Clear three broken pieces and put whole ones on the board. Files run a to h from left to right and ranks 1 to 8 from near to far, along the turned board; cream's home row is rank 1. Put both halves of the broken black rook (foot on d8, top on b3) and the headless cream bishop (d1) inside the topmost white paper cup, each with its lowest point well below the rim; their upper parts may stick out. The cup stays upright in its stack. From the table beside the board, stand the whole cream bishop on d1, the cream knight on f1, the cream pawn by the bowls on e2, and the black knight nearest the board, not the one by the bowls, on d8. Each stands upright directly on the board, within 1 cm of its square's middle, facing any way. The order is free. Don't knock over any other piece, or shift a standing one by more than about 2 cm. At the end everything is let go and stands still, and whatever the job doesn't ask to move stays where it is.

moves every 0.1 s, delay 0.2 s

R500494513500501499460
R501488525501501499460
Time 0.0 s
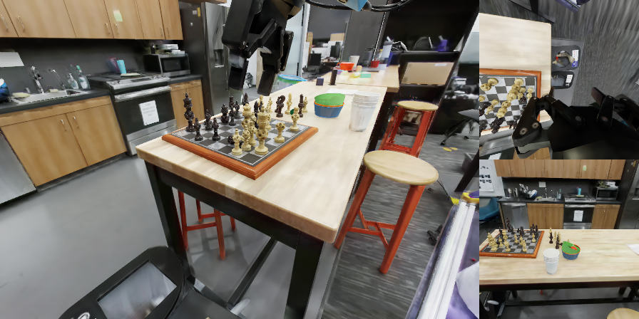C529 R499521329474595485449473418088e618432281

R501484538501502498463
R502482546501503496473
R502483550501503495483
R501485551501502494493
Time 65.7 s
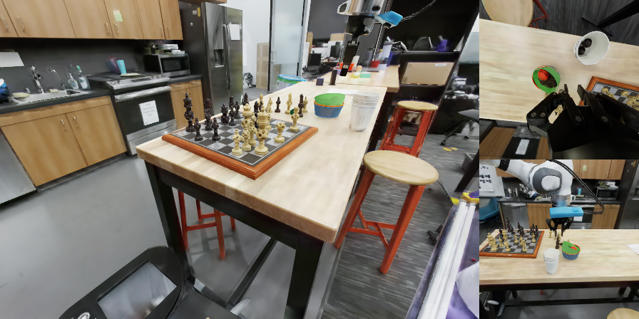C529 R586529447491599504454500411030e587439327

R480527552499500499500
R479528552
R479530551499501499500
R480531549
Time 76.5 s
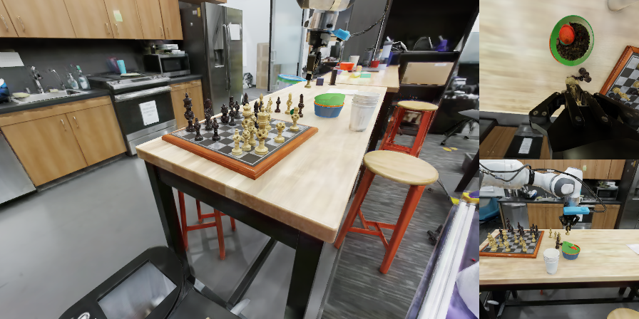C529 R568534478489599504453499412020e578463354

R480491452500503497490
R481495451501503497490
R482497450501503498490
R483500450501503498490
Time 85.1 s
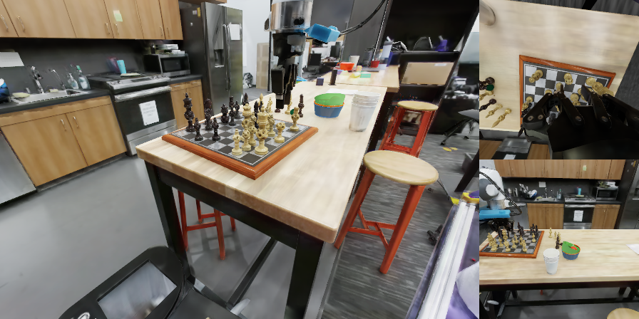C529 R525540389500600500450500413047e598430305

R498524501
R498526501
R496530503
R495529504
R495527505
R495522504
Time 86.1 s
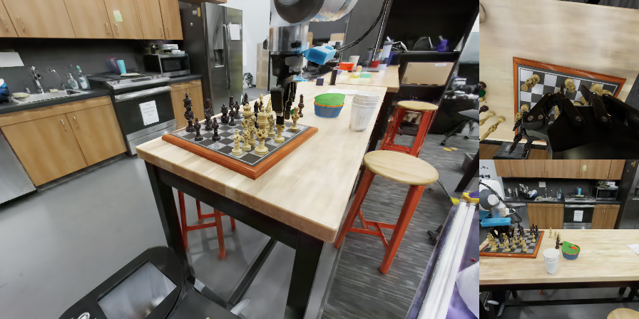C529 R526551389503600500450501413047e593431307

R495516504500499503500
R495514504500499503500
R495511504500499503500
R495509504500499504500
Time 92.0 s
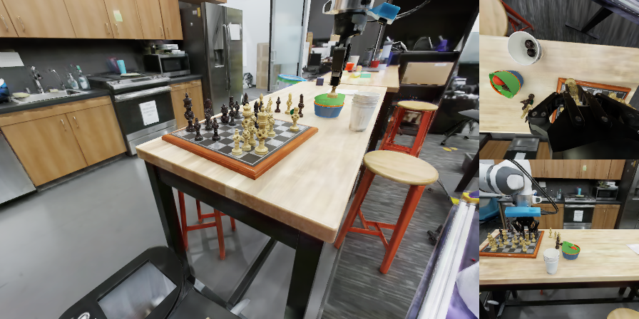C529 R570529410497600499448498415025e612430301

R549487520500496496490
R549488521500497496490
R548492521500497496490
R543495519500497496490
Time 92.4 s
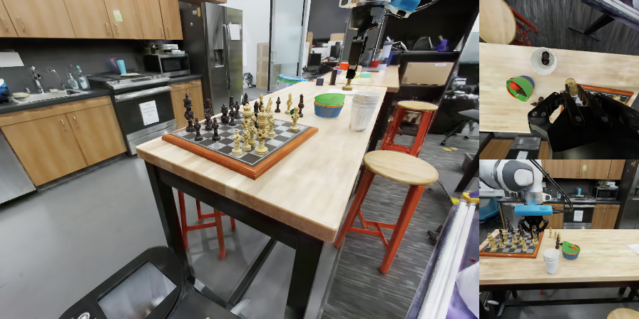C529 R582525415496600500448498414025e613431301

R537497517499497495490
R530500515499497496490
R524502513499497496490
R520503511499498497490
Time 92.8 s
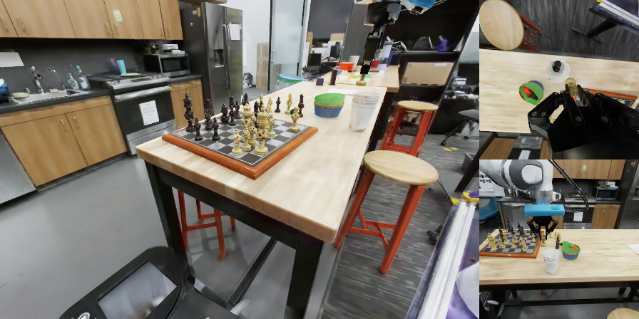C529 R593523419497600501449499414025e613431302

R517504510499498497490
R515503510499498498490
R512502509499498498490
R510504508
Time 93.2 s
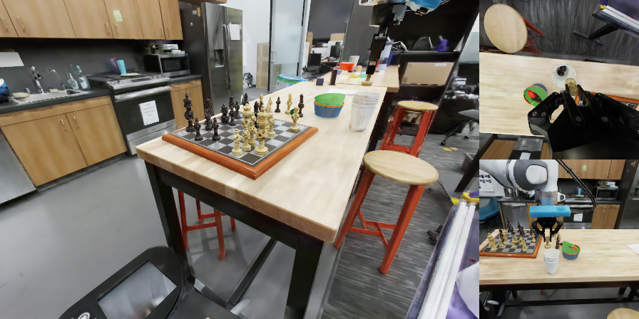C529 R598524421499600500449500414025e612431304

R509506507
R508508507
R507506507
R506505507
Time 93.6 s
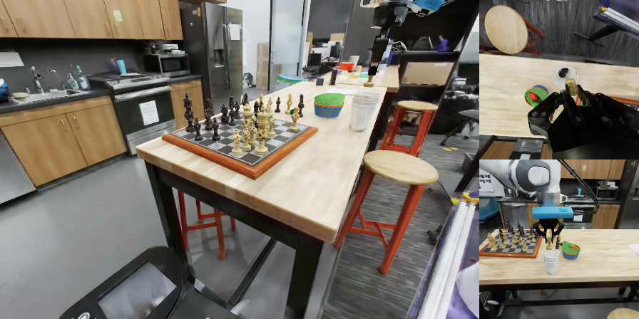C529 R600525421499600500449499414025e611431305

R505503508
R504502508
R504501508
R504501508
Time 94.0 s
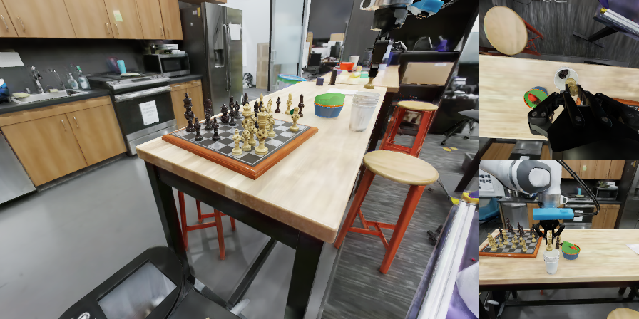C529 R600526421499600499449499414025e610431305

R504501507
R502501505
R501501503
hold
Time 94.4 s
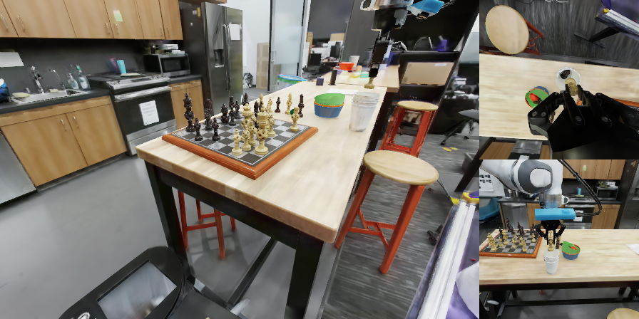C529 R601526423500600500450500413025e609431306

hold
R498499499
R498499499
R499499499
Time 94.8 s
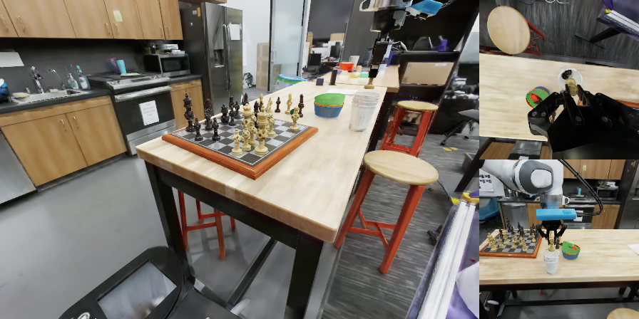C529 R601527423501600500450500413025e608431307

hold
hold
hold
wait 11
R500512498
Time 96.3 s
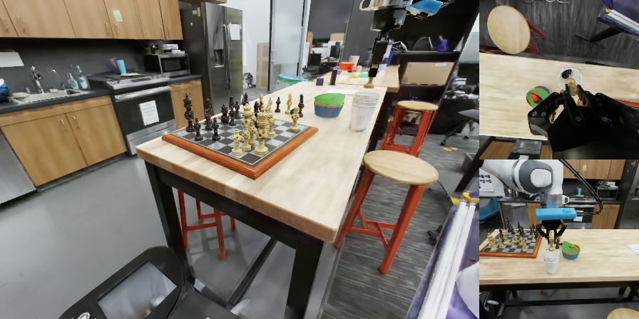C529 R601526423500600500451500413025e608431307

R500521498
R500526499
R501528500
R503527502
R504524503
R505520503
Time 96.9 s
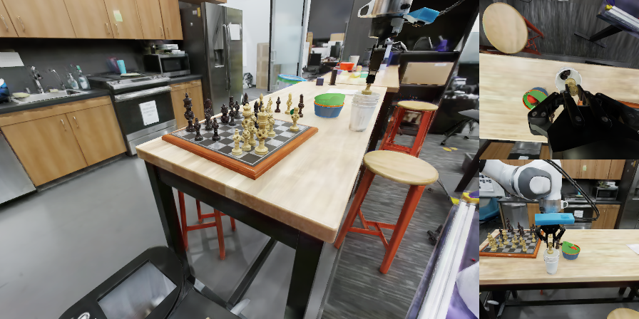C529 R600532422499600499450499413025e607431308

R506517503
R506515503
R506515503
R506515503
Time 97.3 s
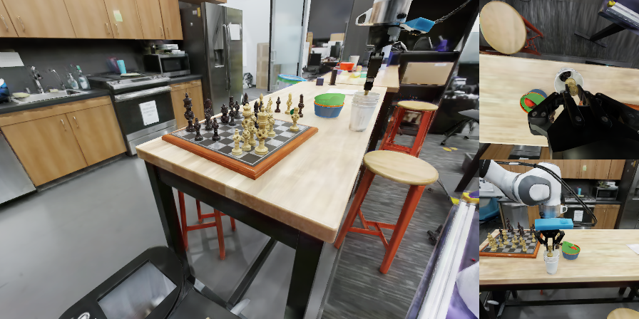C529 R600536422500600499450499414025e606431309

R506515503
R506512504
R505509504
R505506504
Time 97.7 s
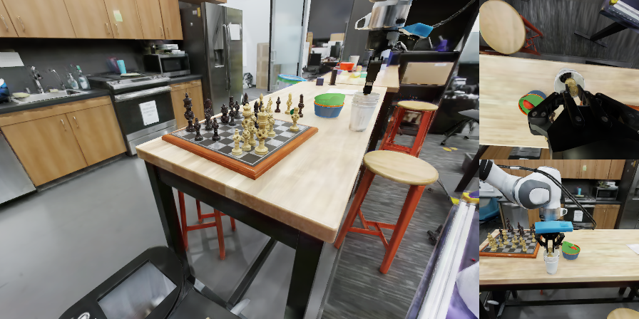C529 R600539422499600499450499414025e605431310

R505505503
R505505503
R505505503
R505505503
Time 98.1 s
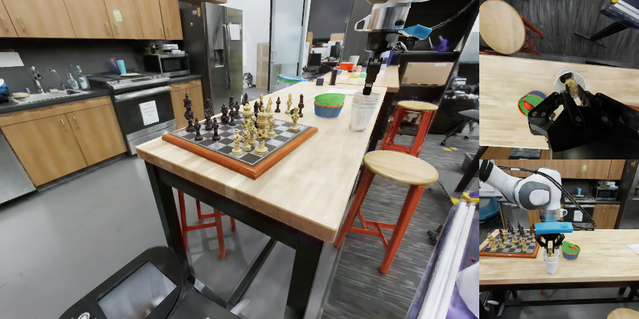C529 R600540422500600499450499414025e604431310

R503504502
R502504501
R502504500
R501504500499500499514
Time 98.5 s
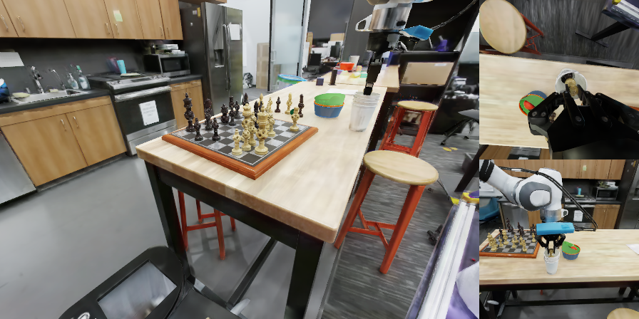C529 R601540423499600500450500413025e604431311

R501504500499500499505
R501504500499500499505
R500502501
R498499501
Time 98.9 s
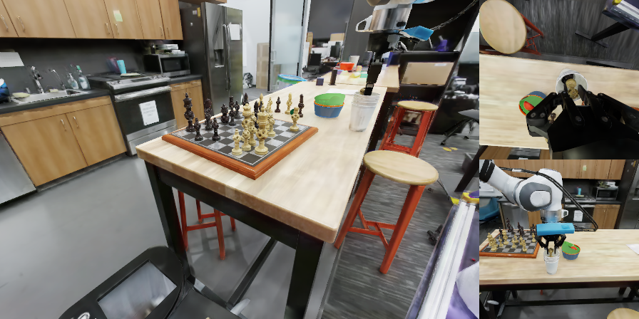C529 R602541423500600499450499413030e604431311

R497496501
R498495501
R499495501
R499495500
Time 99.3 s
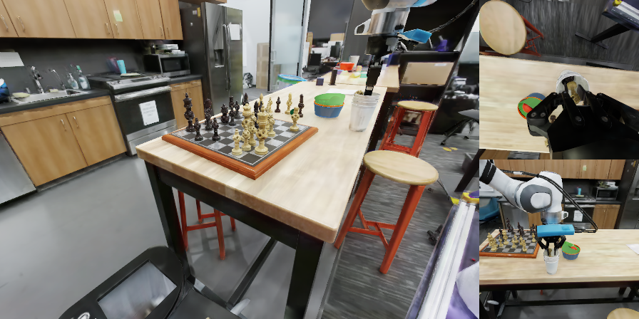C529 R601542423501600499450500413030e603432312

R499496499
R499497498
R499498498
R499499498
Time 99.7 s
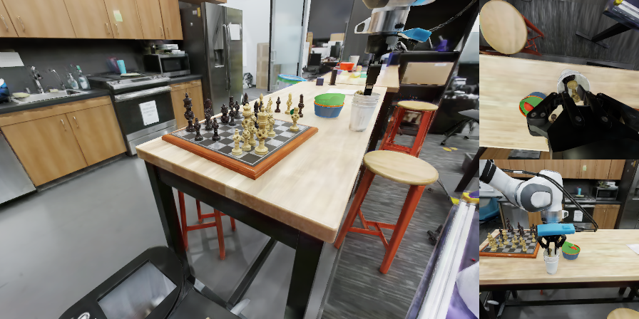C529 R601541423500600500450500413030e603432312

R500500497
R500500497
R500501497
R500501497
R500501498
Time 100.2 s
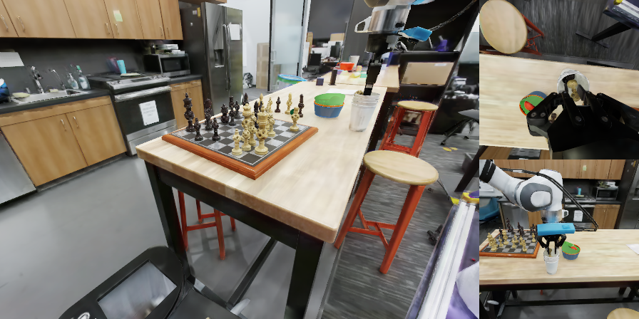C529 R601540423500600500450500413030e603432311

R500489499
R500478499
R499475501
R500477502
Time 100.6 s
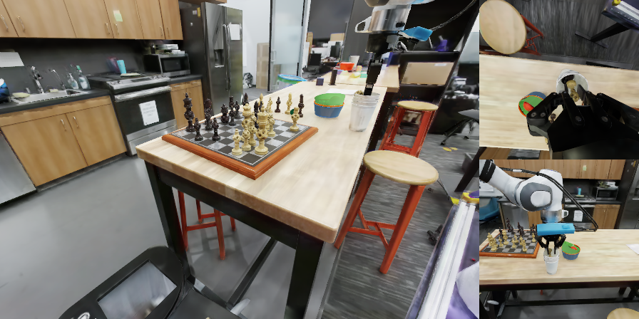C529 R601539423499600499451499413030e604431311

R494483507501499498500
R487488512
R476492520501498498500
R468495526501497499500
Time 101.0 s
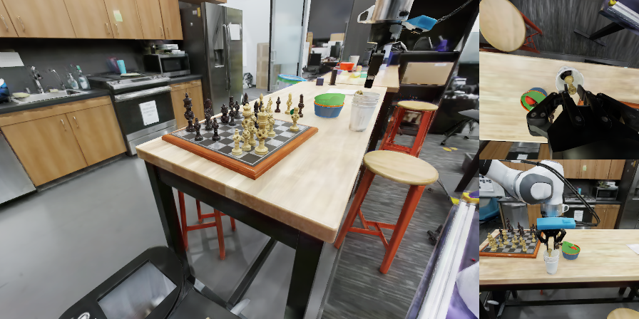C529 R599533423497600500452498413030e605431310

R463500531501497500500
R463504534501496499500
R463507536500495499500
R464509537500495499500
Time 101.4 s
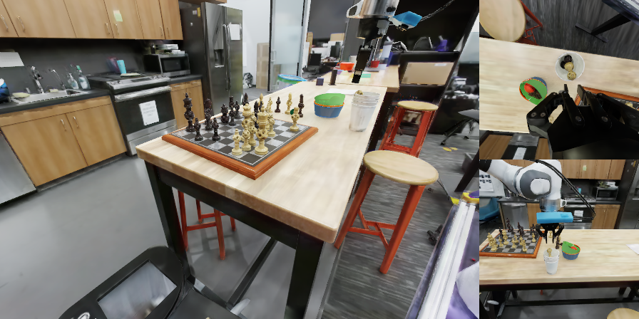C529 R588531429493600502454498411030e600432313

R464510537500494500500
R464511537501494500500
R465512537501494500500
R465513537501494500500
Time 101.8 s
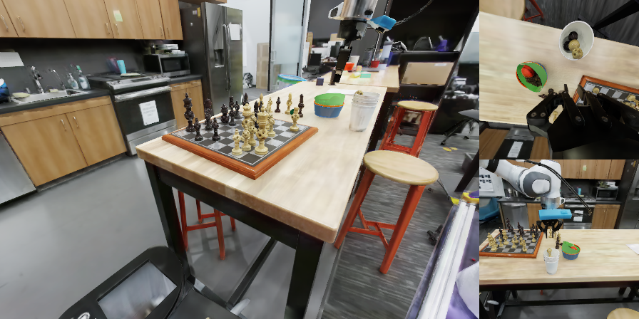C529 R576532437490599502459498409030e591435320

R466514537500494501500
R466515537500494501500
R466516538500494501500
R466517538501493501500
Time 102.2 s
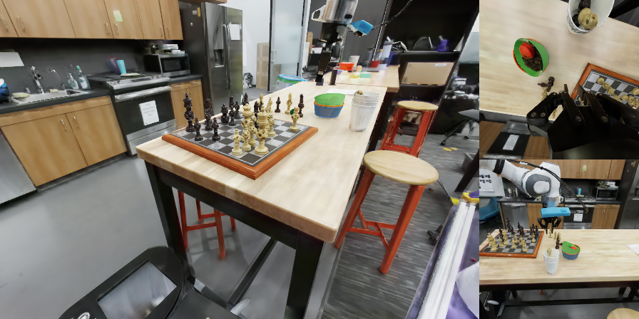C529 R564532445487599504464498407030e583439326

R465519538501493502500
R465520538500494502500
R465520538500494502500
R465521538500494502500
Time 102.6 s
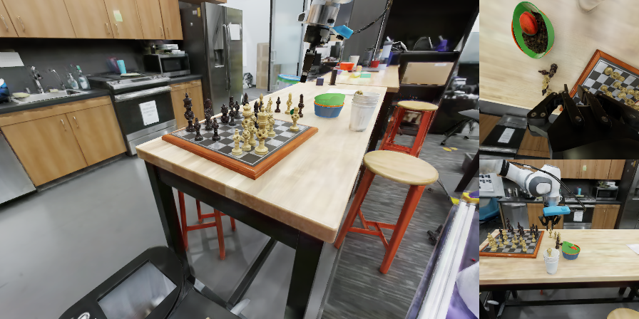C529 R552534453483598505470499405030e576445333

R464522538500494502500
R464523538500494503500
R464525538500494503500
R467525537500495502500
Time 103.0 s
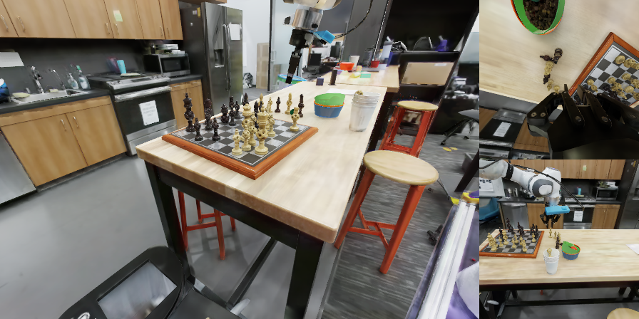C529 R540536461480598505476500403030e572452340

R476523531500496501500
R480523528500497501500
R482522524499498502500
R484521522499498502500
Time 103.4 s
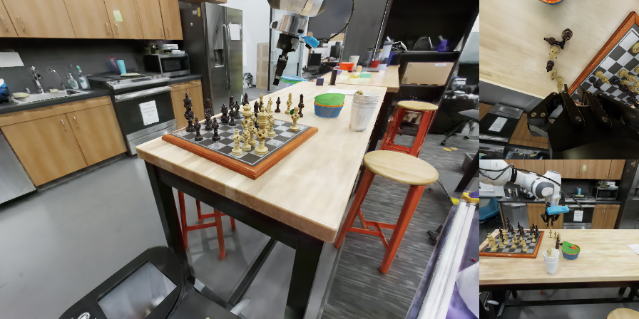C529 R531538468478597505480501402030e569460347

R487521520
R490520518
R492520516499500501500
R493520515
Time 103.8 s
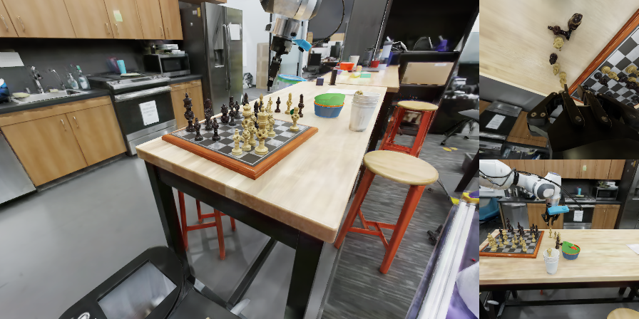C529 R526540471477597505483501401030e568465351

R494521513498501502500
R494521512498501502500
R495521512498501502500
R497520511
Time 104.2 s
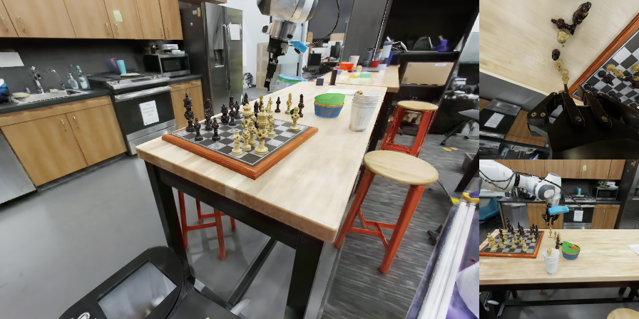C529 R524541473476597505485502401030e567468353

R499518509498502501500
R501517508498502501500
R501516507498502501500
R502516506498502501500
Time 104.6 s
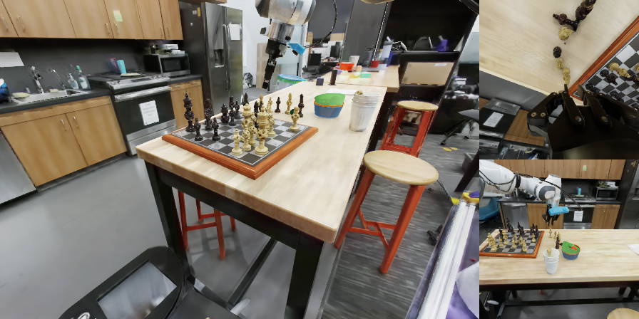C529 R522542474476597505485502401030e567471355

R502516506497502501500
R502515505498502501500
R501510505
R500505503
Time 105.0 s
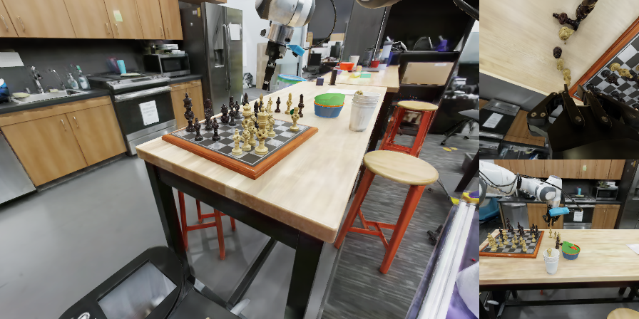C529 R523545475475597504484500401030e568472356

R498500501
R498497499
R499497499
R500498498
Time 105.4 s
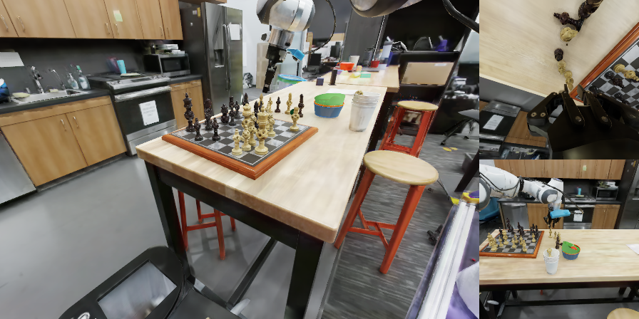C529 R523546476475597504483500401030e568475357

R501499498
R501500498
R501500498
R501500498
R501500498
R501500498
R501500498
R501500498
R501500498
R501500498
R501499498
R500499498
R500499498
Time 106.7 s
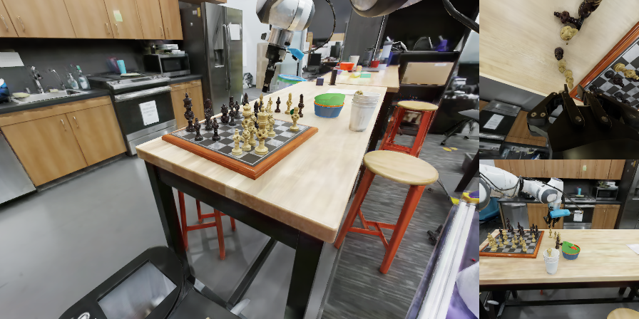C529 R523546476475597504483500401030e568474357

hold
hold
hold
R501500502
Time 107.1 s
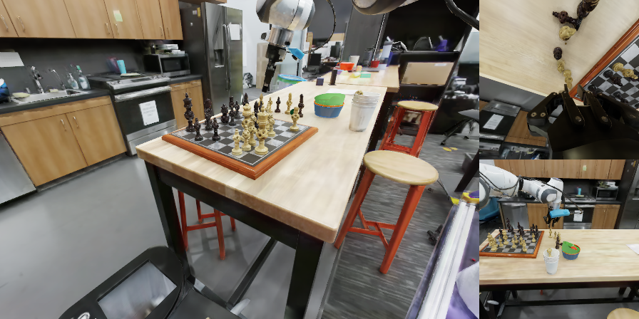C529 R523546475475597504483499401030e568474357

R501501502
R501500502
R498513502500500500518
R495522503500500500518
R494525503501500500515
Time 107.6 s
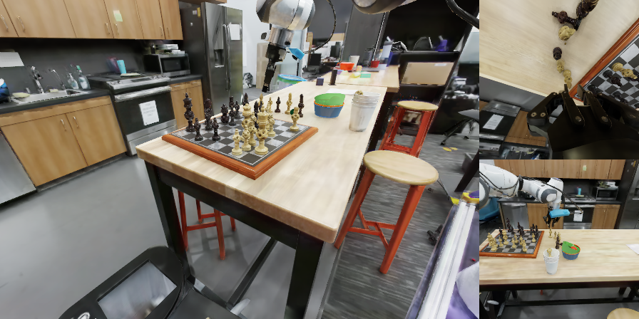C529 R523546475475597503483499401033e568474357

R492527505501500500505
R491526506
R491523506
R491520507
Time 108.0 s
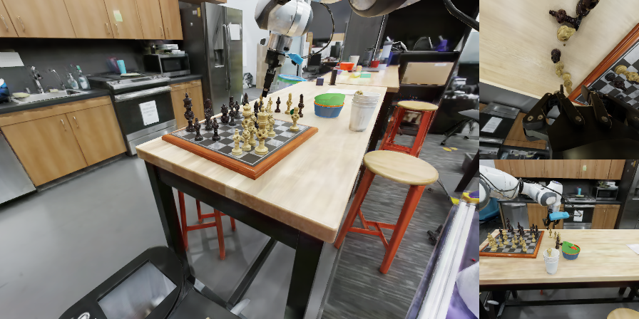C529 R522552475476597502483498401048e567475357

R492517507
R492515507
R492514507
R492513507
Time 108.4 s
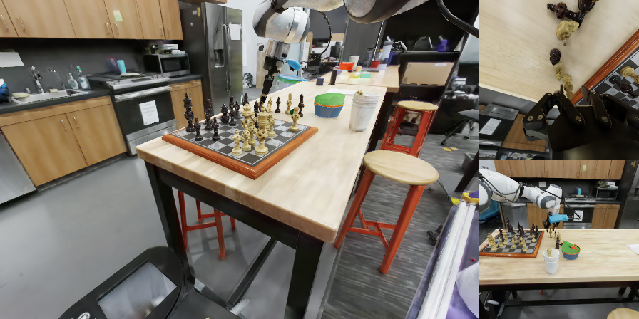C529 R521557475476597502483498401048e566477358

R491514507
R492512507
R493509507
R493507507
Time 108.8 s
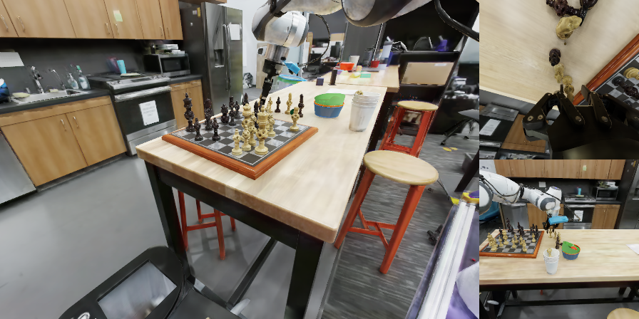C529 R521560475477597502483498401048e566478358

R493505507
R494504506
R496502506
R498501505
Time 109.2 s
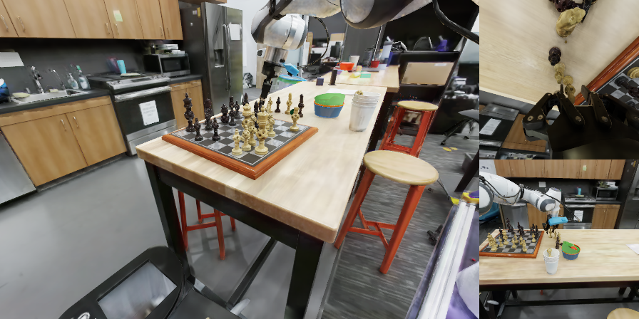C529 R519561475476597503483499402048e566479358

R500499504
R501499503
hold
hold
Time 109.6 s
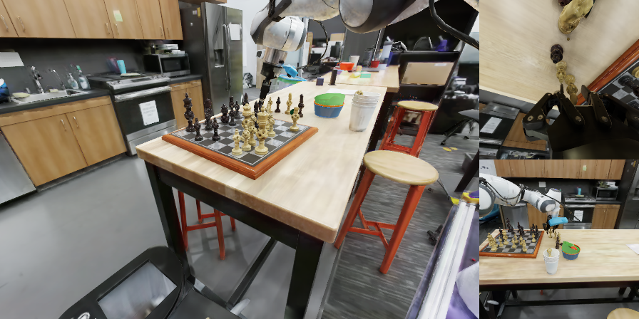C529 R519561477475597504483500401048e566480359

R500500498
R499500497
R500500497
R500500497
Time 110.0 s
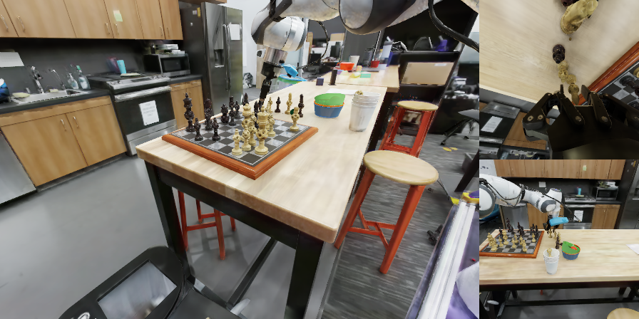C529 R519561477475597504483500401048e566481359

R501500498
R501500498
R501500498
R501500498
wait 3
R501499499500500500460
R501499499500500500460
R501499499500500500460
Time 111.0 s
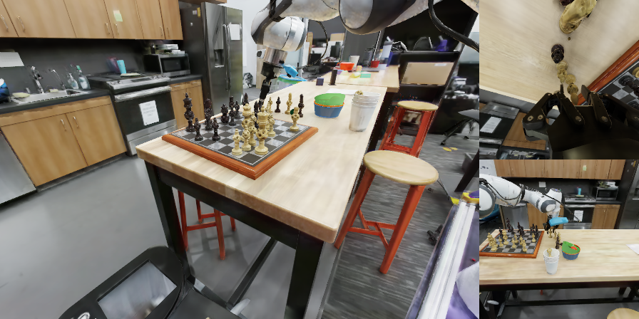C529 R519561477475597504483499401045e566481359

R501499499500500500465
R501499499500500500475
R501499499500500500475
R501499499500500500475
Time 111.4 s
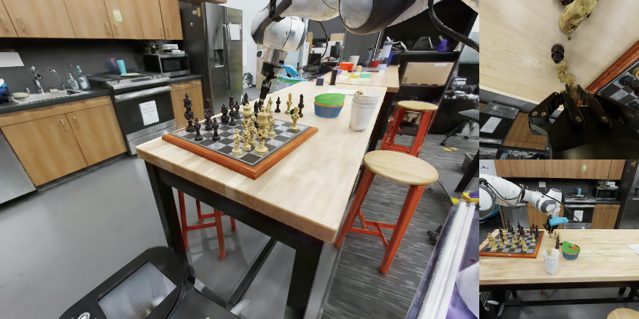C529 R519561477475597504483499401025e566481359

hold
hold
hold
hold
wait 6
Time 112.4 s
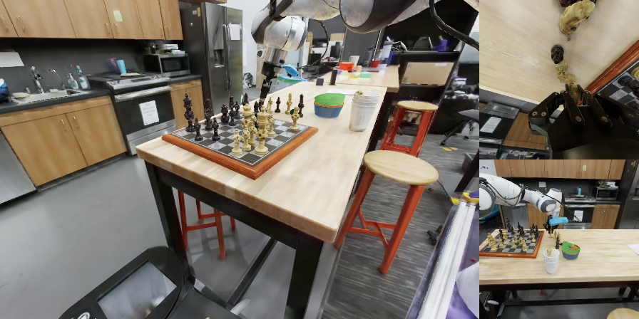C529 R519561476475597503483499401025e566480359

hold
R502490498
R505479497
R508467490
R511459483
R512459472
R512461464
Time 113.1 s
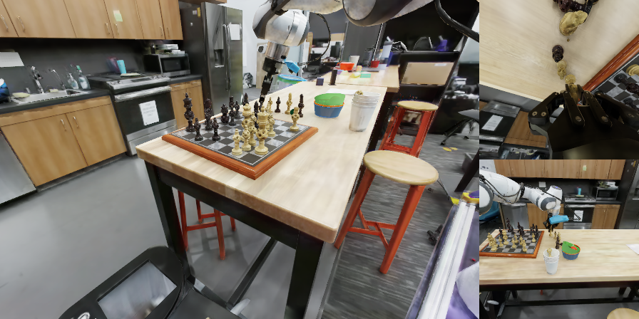C529 R520554476473596504483500401025e567475357

R513468457
R513472453
R512477451
R512480450
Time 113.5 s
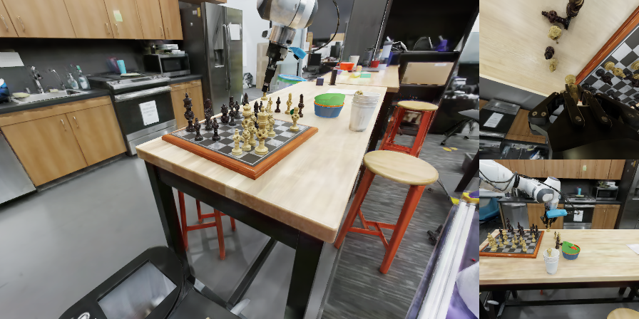C529 R522542466473596503483498401025e568463349

R511483449502500498490
R510485449502500498490
R509487448502500498490
R509487449502501498490
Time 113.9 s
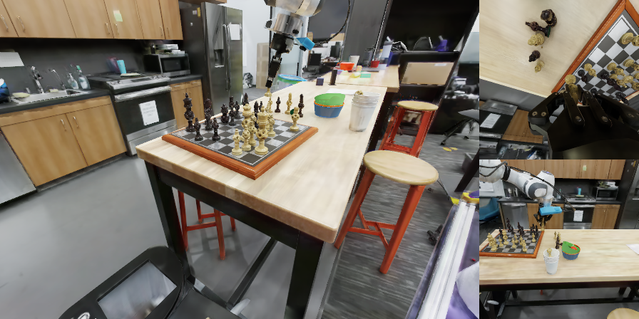C529 R524537453473596502484497401025e572450337

R508488450503502498490
R507489450503502498490
R506490450503502498490
R506490451503502498490
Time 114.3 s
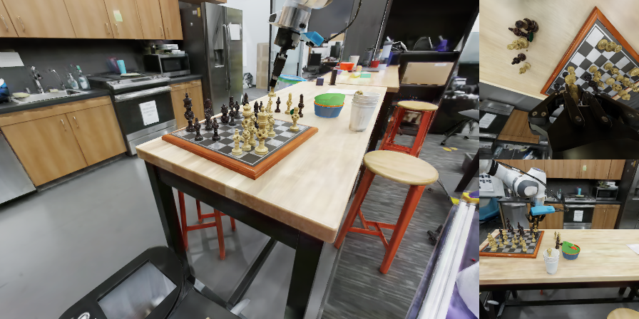C529 R525534437473596501486497401025e578441326

R506491452503503499490
R505491454503503499490
R504492454504503499490
R502493455504503499490
